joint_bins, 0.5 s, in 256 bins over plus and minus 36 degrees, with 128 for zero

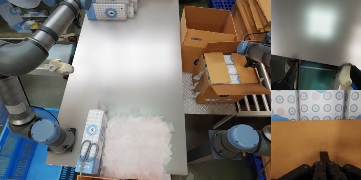R joints -101 -113 -108 -49 90 -104, 528 -713 356, 0 0 -100, 100 5 0, 1. L joints 72 -68 72 -94 -90 62, 660 402 595, 0 0 -100, -99 -15 0, 88. Camera -201 27 1415, 44 2 -90, 3 -100 -1

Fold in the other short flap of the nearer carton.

128 128 128 129 128 128 1 128 128 128 128 128 128 255
